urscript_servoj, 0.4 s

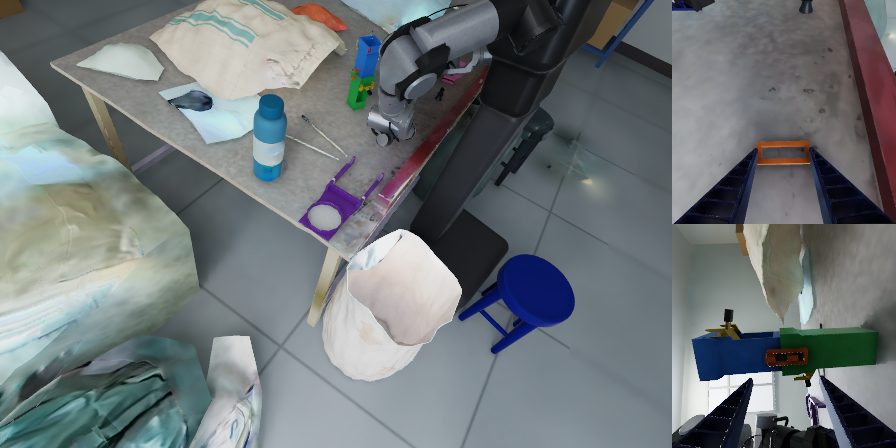R joints -15 -17 32 -73 -131 41 -122, 354 80 135, 45 89 -5, -2 -5 -100, 68. L joints -36 69 -100 -97 -141 23 -85, 187 145 19, 20 -78 -59, -97 -25 1, 53. Camera -246 1158 868, 29 -51 -81, -72 -67 17
servoj([-0.2550, -0.2984, 0.5580, -1.2701, -2.2782, 0.7136, -2.1222]) # right
rq_move(87) # right
servoj([-0.6206, 1.1984, -1.7382, -1.6918, -2.4635, 0.3965, -1.4790]) # left
rq_move(125) # left

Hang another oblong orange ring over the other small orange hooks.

rq_move(85) # right
servoj([-0.6281, 1.2465, -1.7255, -1.7643, -2.4554, 0.3695, -1.4701]) # left
rq_move(225) # left
